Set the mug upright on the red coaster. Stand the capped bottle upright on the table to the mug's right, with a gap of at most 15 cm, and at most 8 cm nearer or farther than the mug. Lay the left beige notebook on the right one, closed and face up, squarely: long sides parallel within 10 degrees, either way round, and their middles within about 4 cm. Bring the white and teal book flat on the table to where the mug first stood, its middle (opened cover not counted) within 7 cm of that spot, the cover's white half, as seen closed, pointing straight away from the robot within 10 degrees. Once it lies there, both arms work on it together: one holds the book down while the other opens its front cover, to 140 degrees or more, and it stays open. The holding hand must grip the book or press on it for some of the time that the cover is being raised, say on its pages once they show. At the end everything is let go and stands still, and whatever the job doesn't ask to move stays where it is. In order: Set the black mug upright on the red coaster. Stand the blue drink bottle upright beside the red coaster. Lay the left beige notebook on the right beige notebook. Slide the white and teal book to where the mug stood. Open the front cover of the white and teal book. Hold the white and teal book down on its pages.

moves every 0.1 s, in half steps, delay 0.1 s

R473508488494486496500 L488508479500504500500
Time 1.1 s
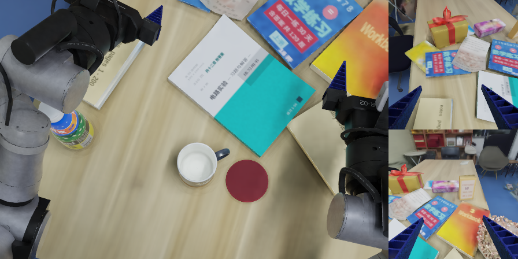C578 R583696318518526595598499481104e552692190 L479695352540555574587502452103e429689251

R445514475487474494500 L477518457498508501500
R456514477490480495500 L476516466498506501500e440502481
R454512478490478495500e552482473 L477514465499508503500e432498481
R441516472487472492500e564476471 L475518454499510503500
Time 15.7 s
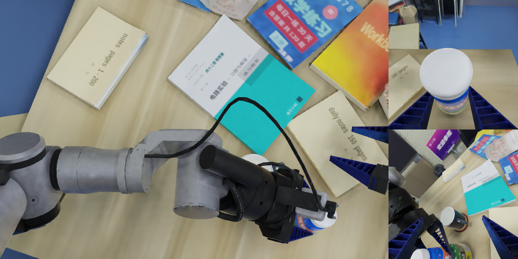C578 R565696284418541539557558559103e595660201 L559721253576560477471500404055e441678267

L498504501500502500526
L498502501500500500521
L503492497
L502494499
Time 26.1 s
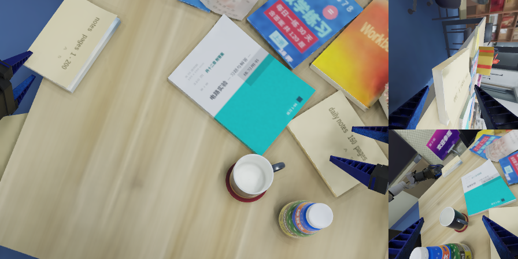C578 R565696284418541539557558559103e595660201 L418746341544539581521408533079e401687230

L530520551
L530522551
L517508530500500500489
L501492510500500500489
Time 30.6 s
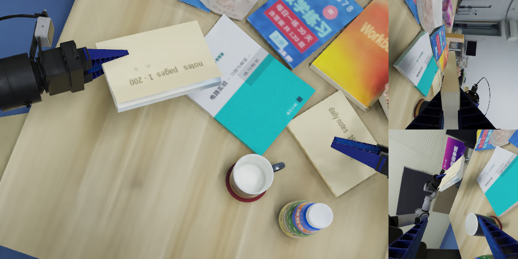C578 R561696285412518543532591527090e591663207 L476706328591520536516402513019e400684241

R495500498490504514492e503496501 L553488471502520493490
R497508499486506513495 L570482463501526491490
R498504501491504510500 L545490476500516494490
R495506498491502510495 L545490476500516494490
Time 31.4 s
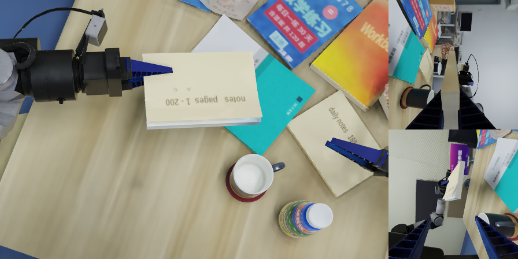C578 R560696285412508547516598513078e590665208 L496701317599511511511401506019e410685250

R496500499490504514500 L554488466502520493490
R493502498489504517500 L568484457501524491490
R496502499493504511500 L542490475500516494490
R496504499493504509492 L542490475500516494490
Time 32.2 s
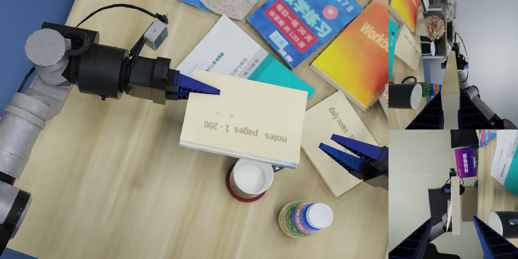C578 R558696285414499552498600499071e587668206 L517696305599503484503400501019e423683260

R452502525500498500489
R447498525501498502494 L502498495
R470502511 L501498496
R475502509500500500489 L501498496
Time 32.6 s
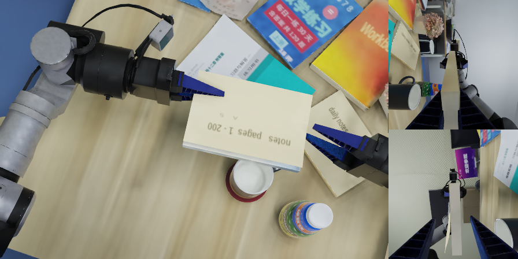C578 R551696290415499552498600499061e587669206 L518696305599502483503400501019e424683261

R475504513500500500489
R470502512500498500494
R476500510
R482498508
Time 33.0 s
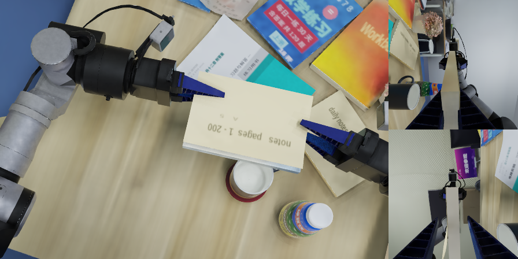C578 R547696293415499552498600499051e586670206 L518696305598502483502400501019e425683261

R484500508
R484500508
R484500508
R484500508
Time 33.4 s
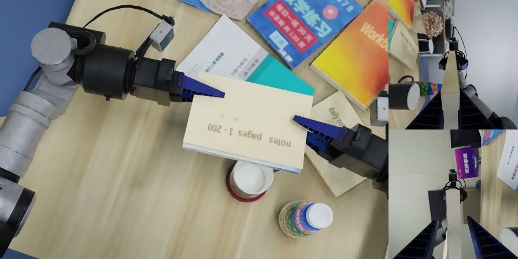C578 R544696294414499552498600499051e585671206 L518696304598502483502400501019e425683261

R487500505
R492500501500500500460
R496500499500500500460
R499502498498500501462
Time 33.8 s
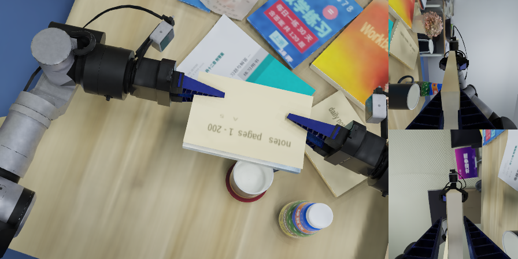C578 R542696295414499552498600499029e585671206 L518696304598502483502400501019e425683261

R499502498499500503481
R500502500500500500482
R500500500500500500482
R500500500500500500482
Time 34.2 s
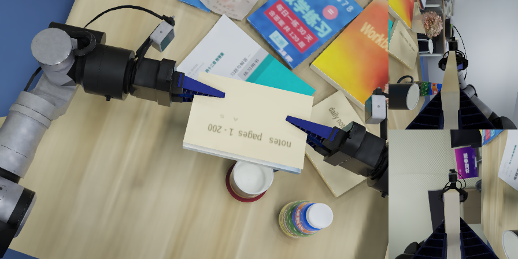C578 R542696295414499552498600499018e584671206 L518696304598501483502400502019e425683261

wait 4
L500502500500500500522
L500502500500500500522
L500500500500500500518
hold
hold
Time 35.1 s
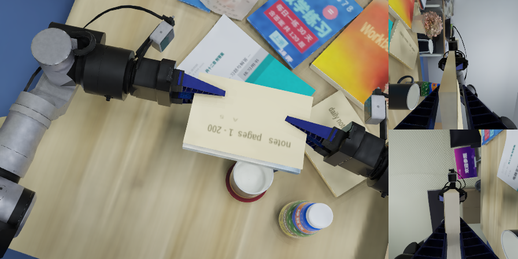C578 R542696295414500552499600498018e584671206 L518696304598502483502400501040e425683261

hold
hold
R519500489 L470500506500500500515
R540500475 L441500512500500500515
R552500472 L427504517499498503508
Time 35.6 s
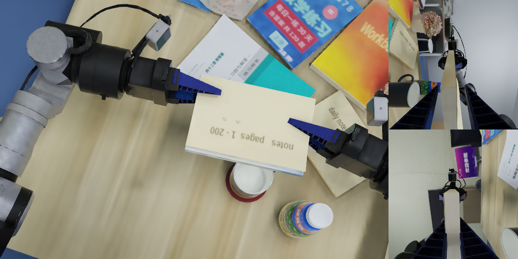C578 R544696293414499551498600499018e585671206 L514695305598501482501400501050e423683261

R530500483 L458502508
R535518496495514493490 L460504507505494513500
R549534500491528486490 L446504508509488525500
R561542494488532485490 L447516523512486530496
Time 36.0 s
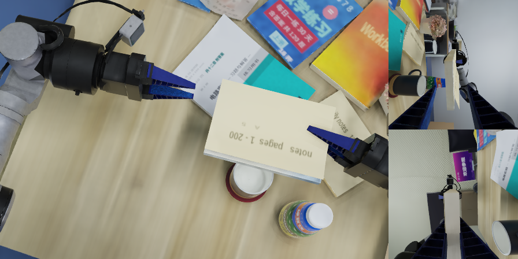C578 R553699291418503558501600496018e587670201 L503696308599509486509400500054e416681260

R554540492490530484490 L463524528512488530500
R557540495490532484490 L482536538512486530489
R557538493490532484490 L494546544512486530491
R559538492488530483490 L499550545510488528486
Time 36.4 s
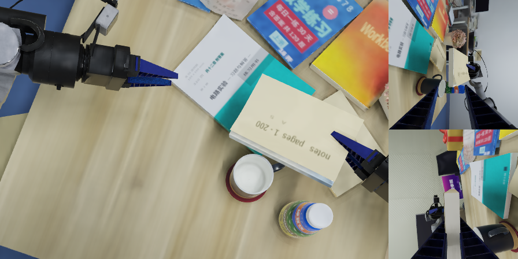C578 R566708290436517575511599487019e590669186 L496702315595531498531405493045e407679259

R558536490488530483490 L498546549512488528490
R559534492490532484490e490500446 L498548549511486530487
R556536491490532484490e487502451 L497548547511486530491
R557532493492532484490 L499546547512488528487e518496515
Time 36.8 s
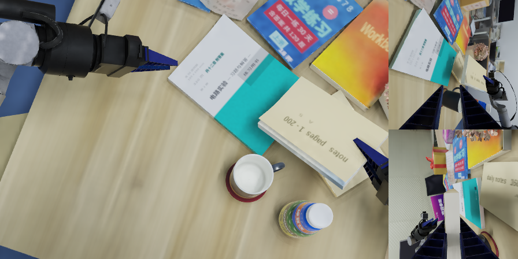C578 R579716289458531586518595475019e590667175 L495713326586550511551415491028e407677262

R558534490490530484490 L497546547512488528491e522498516
R546536492492524488490 L502546548510486528488
R532538495494518489490 L500548549511486530491
R514538497496508495490 L501548546512488528486
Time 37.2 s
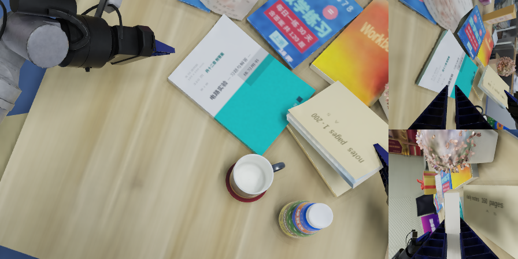C578 R590723288480539590521591465018e589666169 L494722337571566525570429490012e411675266

R502540499 L501548546512488528491
R501536497500500500514 L502530525506492517500
R504530494502500499510 L505508502
R511532488501500497518
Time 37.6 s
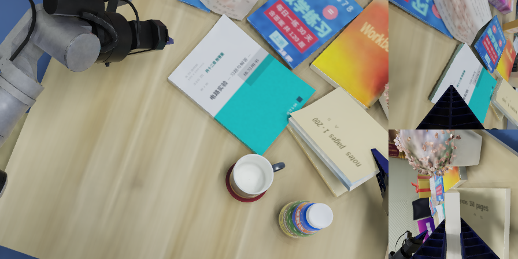C578 R592731286482540590521591464024e586670170 L494729345558574534580441492000e416674269

R515536482499500498510
R516532480498502501516 L499504498
R516528480500502500511 L499504498
R516522478500500500513
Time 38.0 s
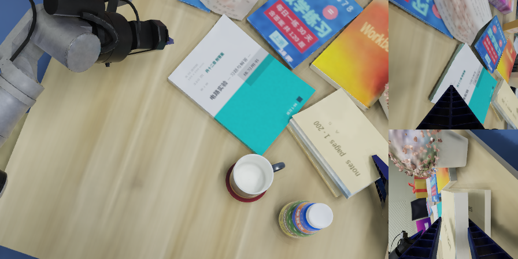C578 R594738283482540590522591464044e583674171 L494729344558574534580441492000e416674269

R516520478500500500508
R514512480499500498505
R512510481
R515500476
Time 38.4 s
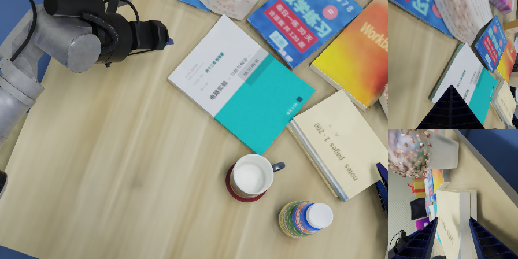C578 R597741279482540590522591464055e581675171 L494730344558574534580441492000e416674269

R517492471
R516464473
R511444477
R509448484e506476464
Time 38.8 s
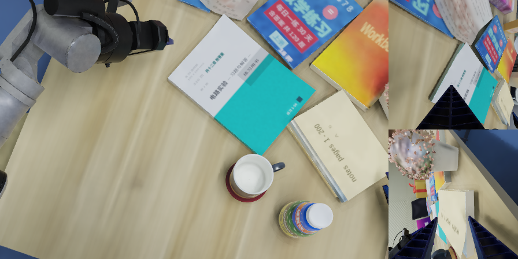C578 R600735274483540590521591464055e583671166 L494730344558574534580441492000e416674269

R503448490e506476468
R499436496
R499442498
R476480510494486489500 L503506501496496499500
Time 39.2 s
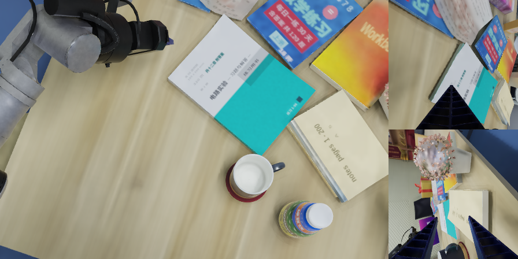C578 R601723272483540590521591464055e586665160 L494730344558574534580441492000e416674269

R455510522488474483500 L505512502493492498500
R443514532486470479500 L508510504490492497500
R446514534486470479500 L506510504490492497500
R443516532486470479500 L506510504492490496500
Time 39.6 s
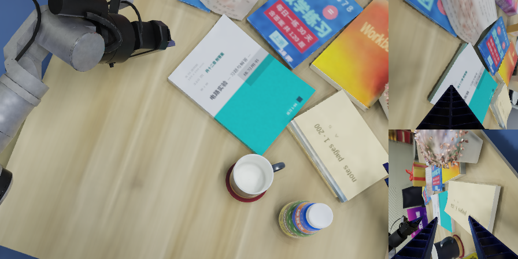C578 R592723277473550583538584462055e592659165 L495732345557575532580440499000e418675270

R445518532486470479500 L506510504492490496500
R445520530486468479492 L506510506490490497500
R446520527486468477492 L507510508491490499500
R447524525486470477487 L506510506493490498500
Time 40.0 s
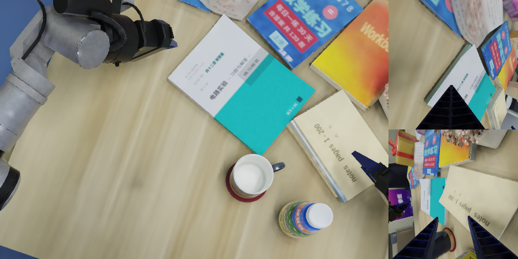C578 R581727283465562570557573464051e598655177 L496735345556577532579439509000e421675270

R447524525486468479491e501508565 L506510504492490496500
R447528523486468479485e494516568 L506510504492490496500
R448528527487470481489 L506510506492490496500
R449528524486470479484 L506510506490490497500
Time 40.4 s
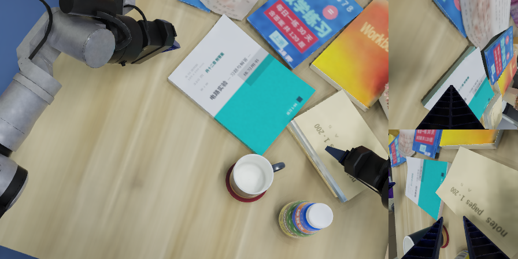C578 R570733288461574554575560471034e599655191 L497738346555577531576438518000e424675271

R452528525486470479488 L506510506490490497500
R469516515494482487493 L506502504496494499500
R475514513494486489489 L506502504497496499500
R474520511491482486490 L506504504497496497500
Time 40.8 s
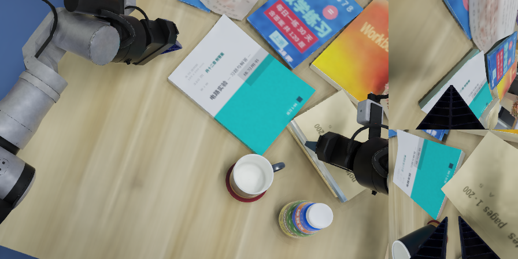C578 R562737291462583541585549481018e596657204 L498741346554578530575439526000e427674272

R468516517492482488494 L505506502495494498500
R487510511495490491500 L503500503
R488510508497492492489 L504498505497498499500
R489512506497490492489 L502500506
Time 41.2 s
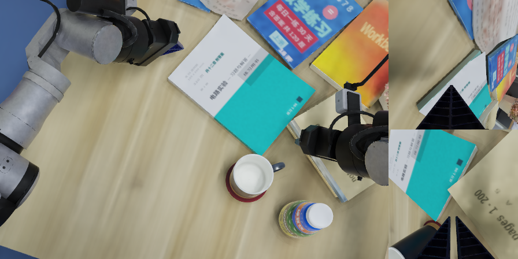C578 R557740294464587533590542487007e592657212 L499742347554579529573439530000e428674272

R485510505495490493500 L503500503497496499500
R492510507495492493500 L503500503
R490508508498492494500 L503500503
R491508505498494494500 L503498503499498498500
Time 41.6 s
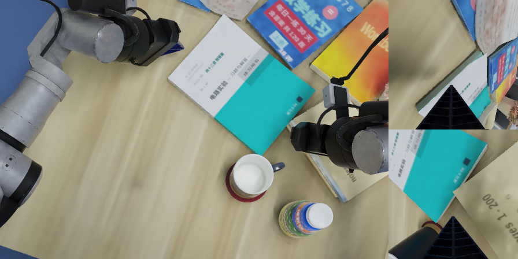C578 R554741295465589529592539492000e590658217 L499743347553579529572439533000e429674272

R491508505496494495500 L503498503
R493508505496494495500 L503498503497498499500
R497504503499496496500 L503498503
R501504502 L503496503
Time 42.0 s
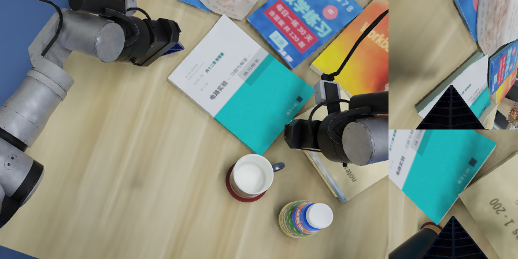C578 R552742296466591526593536494000e588658220 L499744347553579529572439534000e430674273

L501496502
L503494501
L503494501
hold
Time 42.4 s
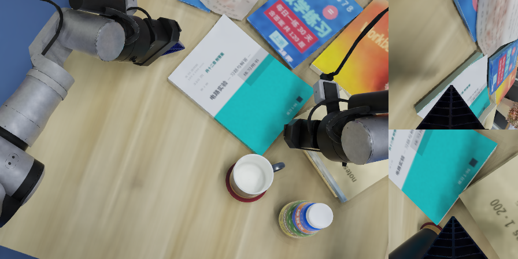C578 R552743296466591525593536495000e587658221 L499743347554579529572439534000e430673273

hold
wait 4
R494528502 L501528496
R488558502 L503558490
R490546497 L504548488
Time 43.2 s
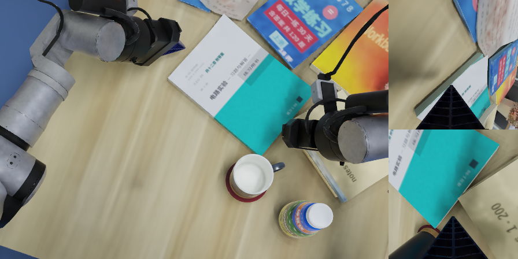C578 R551746297467591526593535496000e586659222 L500746347554579529572439534000e431674273

R492518503 L508518487
R486500515 L519500487
R483494517 L519504483
R487494511 L516504484
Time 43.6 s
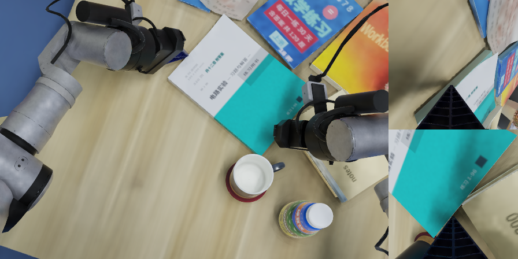C578 R549750298467591525593535495000e583662224 L501750345554579529571439535000e433675271

R479494514502498499500 L499504485500504500500
R469494515502496499500 L487504486498510501500
R447494518501494502500 L461504484496510501500
R431492520501494504500 L442504484496508501500
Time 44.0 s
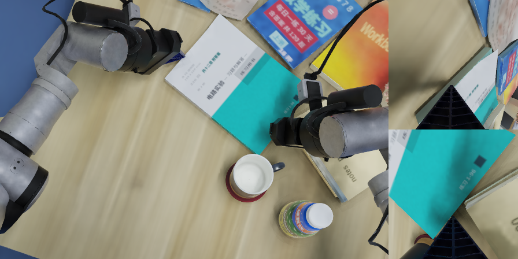C578 R547751298469592523594533496000e581662226 L498750344554579528573439531000e430675271

R436490518503496503500 L448506484496506501500
R436490518503496503500 L450506484496506501500
R428490519503496503500 L442504484496508499500
R424490518503494503500 L438506486496506499500
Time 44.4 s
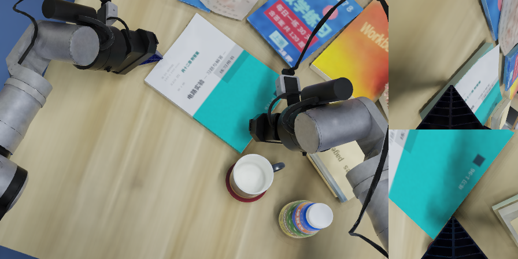C578 R536751300469592522595532498000e576663230 L485750344554580525575441529000e423675270

R422490512503494503500 L440506485496506501500
R419492509503496503500 L439506483496508501500
R431490507501494504500e470514511 L454506484496508501500
R429490502501494504500e470514511 L456506483496508501500
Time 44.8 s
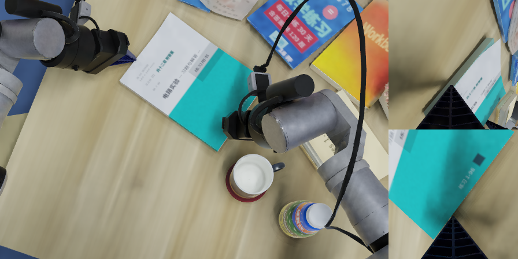C578 R524751301469593521595532501000e571664233 L472750343554581523577442526000e415674269

R421490498501496504500 L449506482496508501500
R435490497503494503500 L466506487496504499500
R438490492503494503500 L474506486496506499500
R430490486503496503500 L466506482496510501500
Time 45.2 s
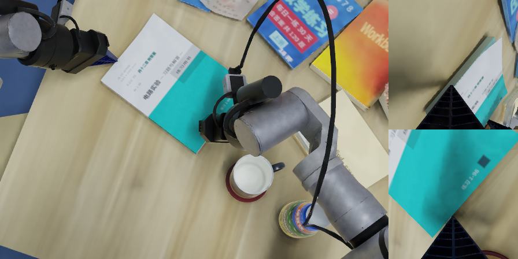C578 R514751300469593520595531503000e566666235 L462750342554582520579443522000e411672270

R437490488502494506500 L476506487496506501500
R443490482501494504500 L487506486496506499500
R438490475501496502500 L485506482496510499500
R442490478502494506500 L488506485496506499500
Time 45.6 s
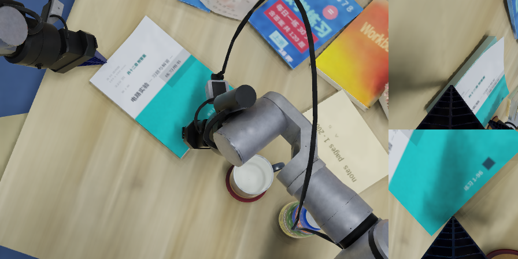C578 R505751296470593519595530505000e563667236 L456750341553583518581444519000e410671271

R447492476502494506500 L497506484496506499500
R443492469 L500506481496510501500
R448492473 L502506482494506502500
R449492469501494504500 L511506482494506502500
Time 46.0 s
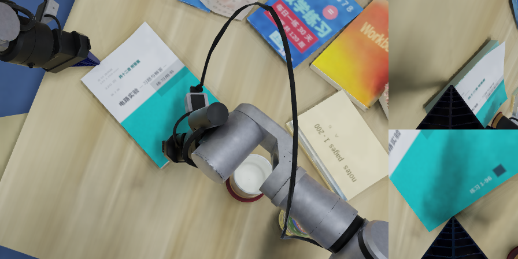C578 R496750289468593518595531507000e561669235 L453750341553583515582445516000e410669272

R446492461503494501500 L518506479496510501500
R448492467501494504500 L516506480496508499500
R455494467501496504500 L526508478496508499500
R452494459503496501500 L537508472496510501500
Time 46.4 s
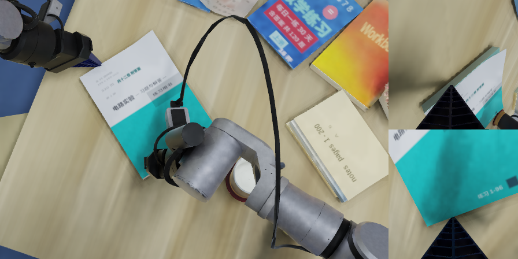C578 R488750282468593517595530510000e559671234 L454750340552584513583446513000e411669272

R455494463501494502500 L535508473496510501500
R458494466 L544510468496510501500
R456496460501498502500 L555510464496510501500
R458496464501494504500 L551510465496508499500
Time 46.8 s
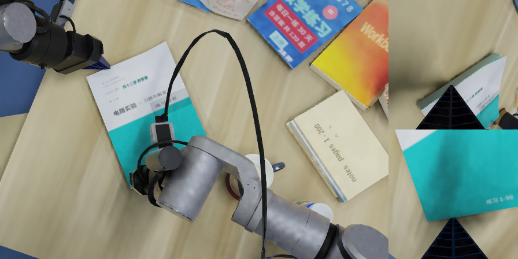C578 R481750274469594516595530512000e557673233 L461750337552585511584447509000e412670272

R467496478503496501500 L550510468494508502500
R467498478502496499500 L560510466495510504500
R474496462 L547502488496510501500
R496494459 L509494520497506499500
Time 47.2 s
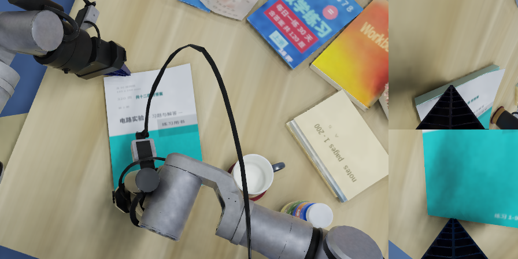C578 R473750267468594515594530516000e554675232 L471750334551586507585448506000e416671272

R515472476498514507500 L496480525504506499500
R520448497496528512500 L506470511507510495500
R529458534498528513500 L504474501507514495500
R532482555498524511500 L499480496508512497500
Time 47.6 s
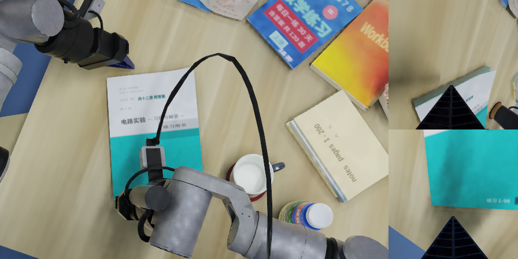C578 R476743265465592518594535504000e559676229 L472746337554584506584446498000e418669275

R535494558499522509500 L499482496508510497500e490510489
R532498557499520509500 L492490490508510497500
R535502558497522510500 L490496484507510495500
R539502565497524510500 L483498481505510496500
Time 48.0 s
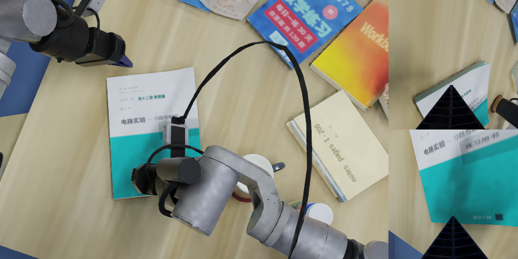C578 R482741276461589523590542490000e563675228 L472742336556583506583445488000e416670273

R526502540499514504500 L488498489
R525504540499514504500 L485502486504506499500
R529502553499518509500 L479504477506508498500
R538502565497522510500 L471506472506508498500
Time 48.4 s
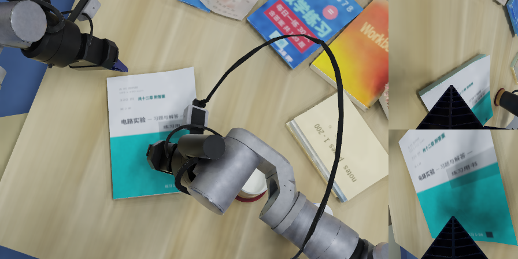C578 R487742286460588527586546479000e564674228 L469742333558581506581444482000e411671270

R525502542498514505500 L483502483504506499500
R524500545499514504500 L483502483504506499500
R525498555499518509500 L479502477507510495500
R538500567499522509500 L471506472506510498500
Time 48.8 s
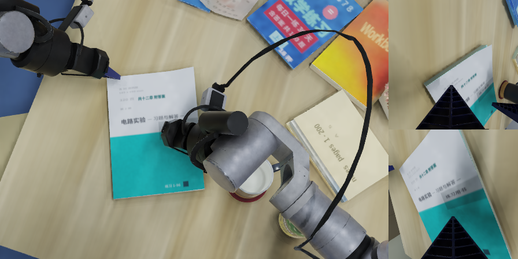C578 R493742297459586530581549469000e564673229 L465742329560580506578443475000e407673266

R523500541500514506500e491504503 L483504483
R523500543500514506500e489502504 L486502484504506499500
R527502552497520510500 L479502477507510495500
R536502562498522507500 L472506476506508498500
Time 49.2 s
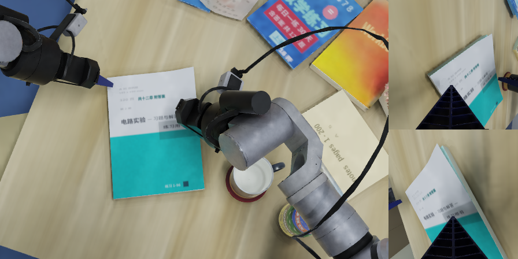C578 R499742307458584534574553459000e562673230 L461742325562578505575443468000e402674262

R521500541499514504500 L481504483504504499500
R518500534499512504500 L487502486504504499500
R516498535500510506500 L487504488504506499500
R518498534499510504500 L488504489
